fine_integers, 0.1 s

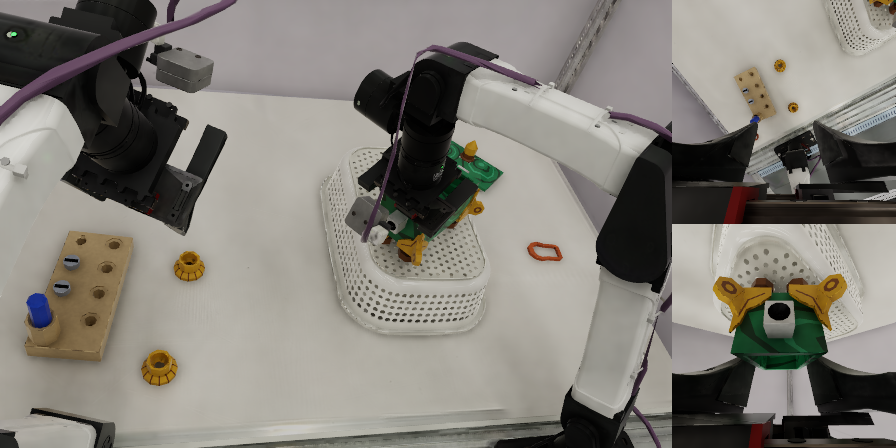R 327 -142 172, 17 -21 -96, 77 63 -1, 74. L 207 231 268, 50 -28 -82, -48 -87 0, 90. Camera -249 190 731, 66 -24 -71, -15 -97 19
32654,-14205,17224,12393,26153,-1759,7417,20679,23146,26816,27710,-7183,8775,9036

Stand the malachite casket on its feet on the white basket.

32362,-14521,17026,12436,26129,-1738,3280,20681,23146,26826,27709,-7183,8782,9052
